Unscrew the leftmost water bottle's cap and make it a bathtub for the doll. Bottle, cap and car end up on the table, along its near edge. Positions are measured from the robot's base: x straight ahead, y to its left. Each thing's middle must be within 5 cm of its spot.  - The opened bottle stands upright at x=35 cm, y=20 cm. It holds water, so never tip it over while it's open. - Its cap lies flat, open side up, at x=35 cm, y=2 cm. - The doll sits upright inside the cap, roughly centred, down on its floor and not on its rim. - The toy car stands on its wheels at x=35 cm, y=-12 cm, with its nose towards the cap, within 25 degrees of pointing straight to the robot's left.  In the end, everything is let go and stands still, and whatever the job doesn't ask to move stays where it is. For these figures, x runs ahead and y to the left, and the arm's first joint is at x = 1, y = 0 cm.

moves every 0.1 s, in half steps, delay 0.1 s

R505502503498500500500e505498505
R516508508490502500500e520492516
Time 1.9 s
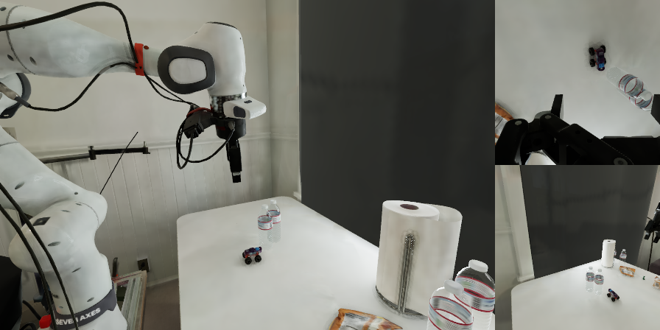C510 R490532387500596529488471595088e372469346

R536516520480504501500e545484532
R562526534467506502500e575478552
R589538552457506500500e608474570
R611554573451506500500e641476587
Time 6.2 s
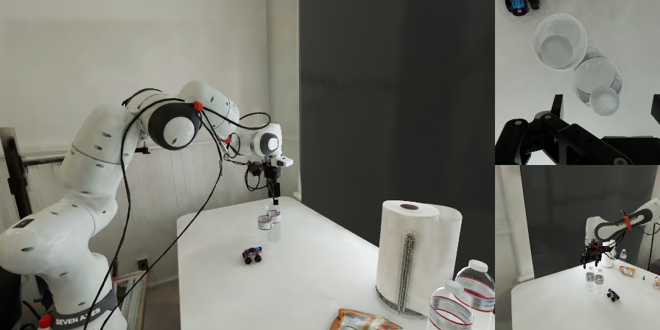C510 R525584463500600500489500599088e448488375

hold
hold
R499502504
R499502504
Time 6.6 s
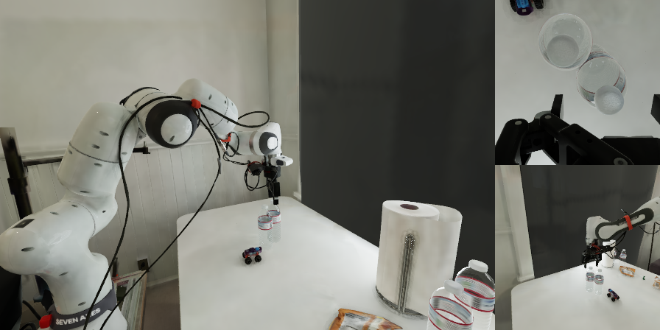C510 R525583462500600499489501599088e447487375

R499502504
R499502504
R499500504
R499500504
R499502504
R499502504
R499500504
R499500504
R499500504
R499500504
R501500504
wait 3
R502500501500500500460
R502500501500500500460
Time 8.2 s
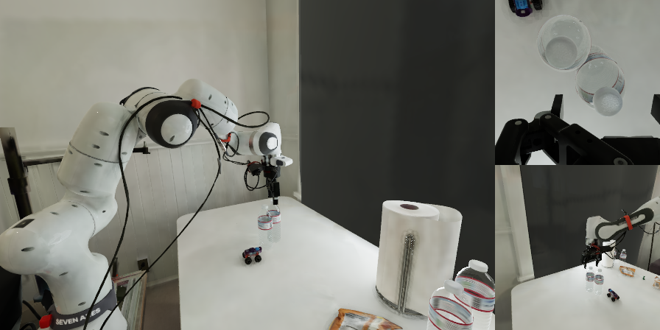C510 R525583462500600499489501599086e447487375

R503500503500500500460
R503500503500500500460
R502498501500500500460
R500498500500500500460
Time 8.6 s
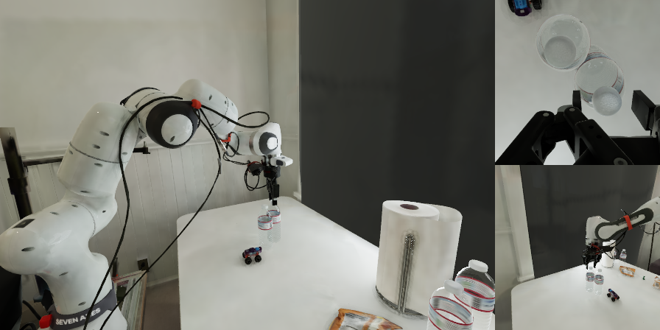C510 R525583463500600500489500599051e447488375

R500498500500500500460
R500498498500500500465
R500498498500500500473
R500498498500500500473
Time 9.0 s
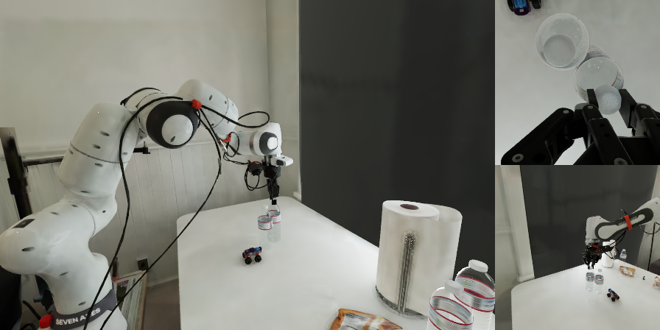C510 R526583463500600500489500599028e447488375

R499492502500500500473
R498486507
R489470521
R481454538500502500490
R456450546500506502490
R434450549499510502490
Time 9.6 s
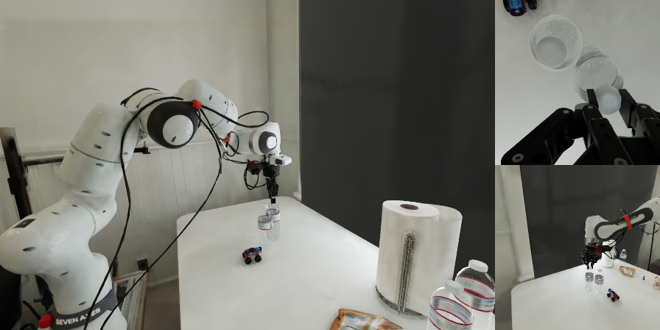C510 R524581467500600501489499599028e447488377

R433456537498510500490
R421462515496512499490
R412466495496512499490
R402472479495512497490
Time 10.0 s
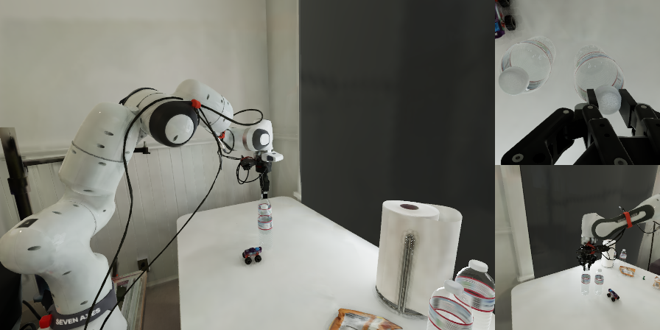C510 R514579474498600502494498600028e444486379

R397474460495514497490
R398476445497514495490
R401480434496516493490
R429482437496512491490
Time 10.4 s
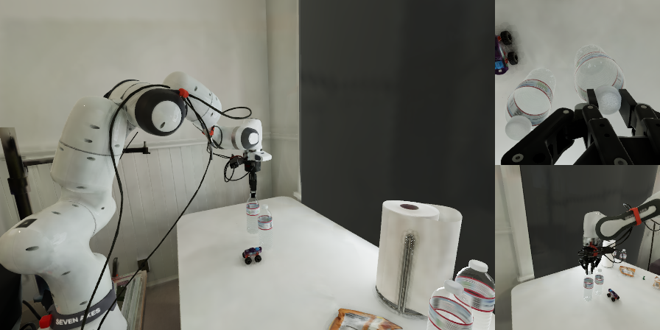C510 R500578473495600501499498600028e436480377

R431484431495514489490
R430486427498514490490
R422486420498516490490
R439486429496512491490
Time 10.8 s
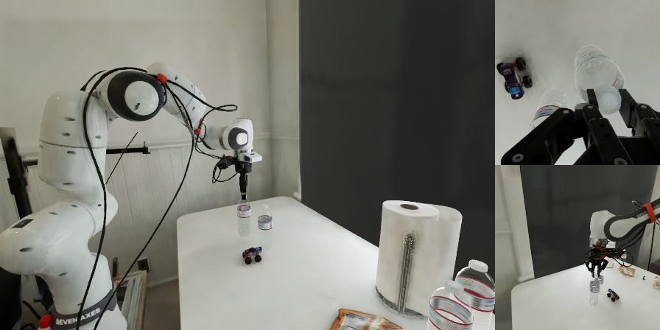C510 R491578467495600502505499600028e426474375

R438486423495510489490
R435488421495508489490
R429488415497510488490
R446490425495506487490
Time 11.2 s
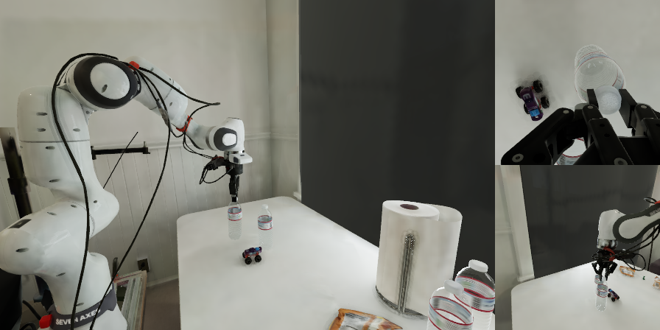C510 R479577460494600502512499599028e410468374

R447490418494508485490
R444490417495508487490
R437490413497510488490
R451490426497506486490
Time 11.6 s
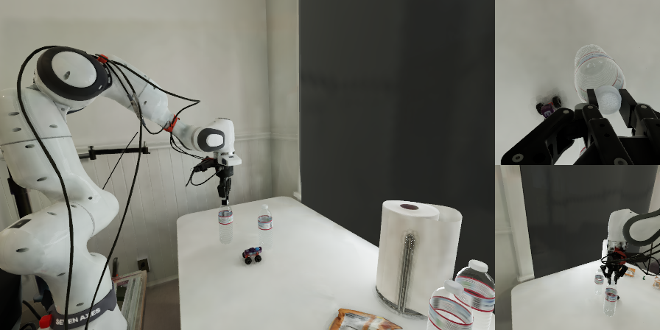C510 R471577453494600501517500599028e395467373

R448490424495506487490
R449492428495506489490
R448494431496506491490
R453494433496506493490
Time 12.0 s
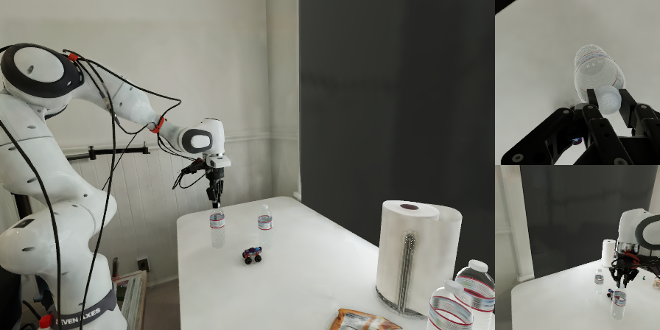C510 R463577446496600501521500598028e381467372

R468494444496504493490
R476500452496502493490
R479506458497500495490
R483512463
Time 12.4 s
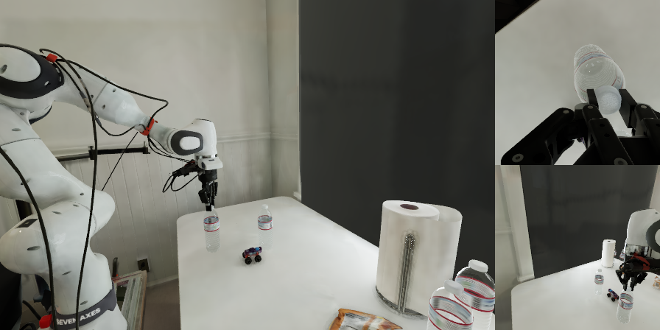C510 R458578441498600501524500597028e372469369

R485512467497500497490
R490512469
R496506474
R501506479499500494490
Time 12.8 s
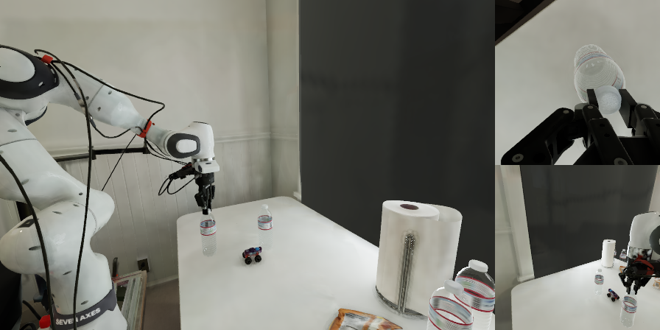C510 R455581439497600500525501597028e370469369

R504508483500498494490
R506510484500498494490
R504508484500498494490
R504506484499498494490
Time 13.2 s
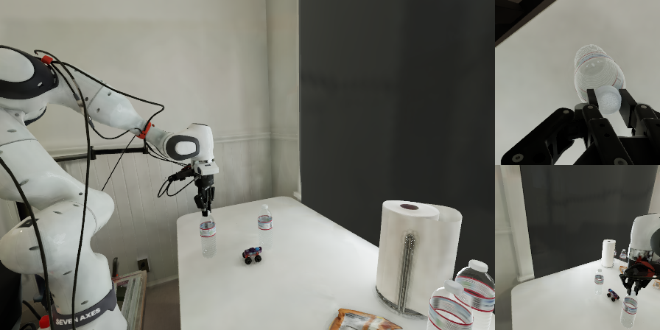C510 R455582438497600500526500597028e370469369

R505502486499498494490
R505500488499498494490
R505500488499498494490
R505500488499498494490
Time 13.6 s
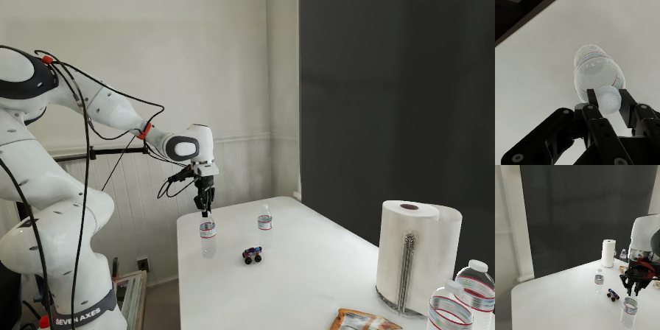C510 R455582438498600500526500597028e370470369

R503500489499498494490
R501498489
R502498491
R501498496
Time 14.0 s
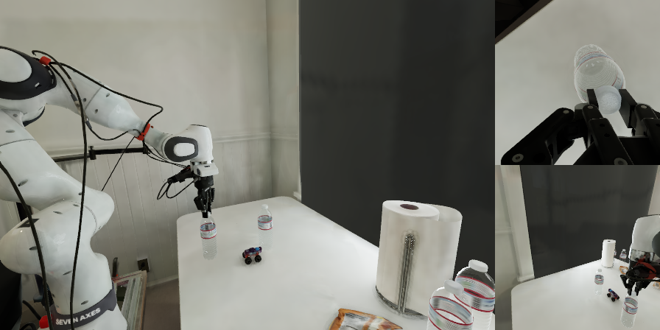C510 R455582437500600500525500597028e368470368

hold
hold
hold
hold
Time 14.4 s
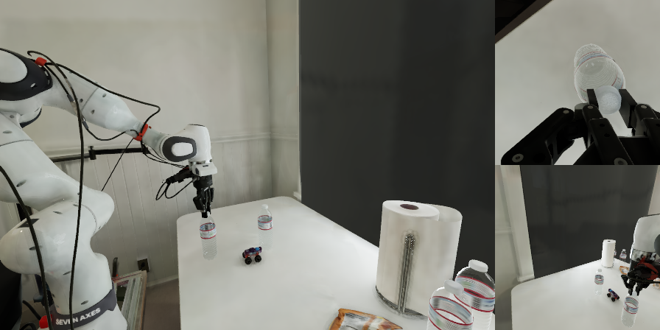C510 R455582436501600500525500597028e367471368

hold
hold
hold
R499500504
